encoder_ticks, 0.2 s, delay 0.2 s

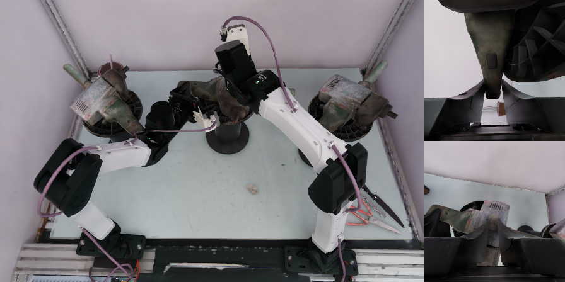R joints 39 105 108 -36 33 9, 429 -51 314, 88 5 -47, 14 -98 15, 24. L joints -32 92 44 43 -2 81, 431 99 238, 88 -46 -6, -13 -12 -98, 39. Camera -192 -49 967, 52 8 -85, 8 -100 -4
2490,3244,3282,1633,2423,2147,24,1686,3095,2553,2542,2027,2974,39

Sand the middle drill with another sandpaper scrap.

2518,3206,3224,1625,2432,2166,0,1686,3095,2553,2542,2027,2974,0
